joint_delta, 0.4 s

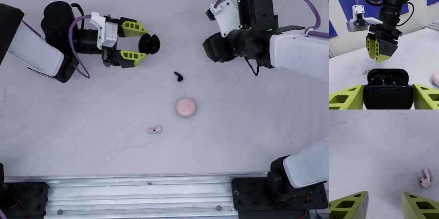R joints 13 87 43 -5 -10 -14, 365 -193 74, 58 31 -76, 51 -86 4, 36. L joints -23 126 51 75 70 17, 331 -11 117, -6 -100 -2, -96 6 -27, 50. Camera -98 -51 706, 41 -1 -91, -2 -100 0

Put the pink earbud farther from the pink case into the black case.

R473527428705580604499 L500500499500500500459
